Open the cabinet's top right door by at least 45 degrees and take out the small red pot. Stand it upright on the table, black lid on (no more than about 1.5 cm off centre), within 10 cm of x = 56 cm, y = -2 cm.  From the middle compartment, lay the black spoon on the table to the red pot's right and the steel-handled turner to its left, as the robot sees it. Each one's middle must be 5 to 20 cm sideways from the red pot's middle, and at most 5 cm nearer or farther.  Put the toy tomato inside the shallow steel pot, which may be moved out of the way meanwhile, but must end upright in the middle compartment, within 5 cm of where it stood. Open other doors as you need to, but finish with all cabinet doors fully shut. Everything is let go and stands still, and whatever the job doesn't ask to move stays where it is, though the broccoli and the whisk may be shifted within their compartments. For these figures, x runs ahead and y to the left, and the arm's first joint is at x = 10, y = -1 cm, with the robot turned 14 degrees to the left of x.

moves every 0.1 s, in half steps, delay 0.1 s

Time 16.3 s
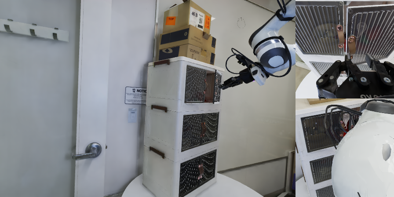C502 R607487461442545568576501565044e638412313

R487488489504494502500
R490492492
R494494494
hold
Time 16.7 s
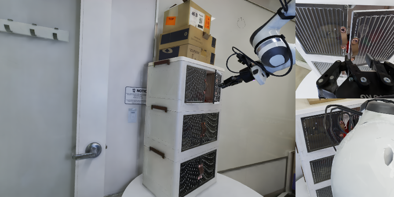C502 R605486460440544567574500567044e638412312

R496482505498516501512
R494466509498532501512
R488450512497546499522
R478438511496550500512
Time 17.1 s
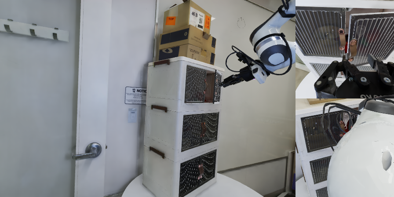C502 R606483460445544571579499562055e638411310

R475432513497552502523
R480432517498554504514
R485444526498550504519
R486454534496544505510
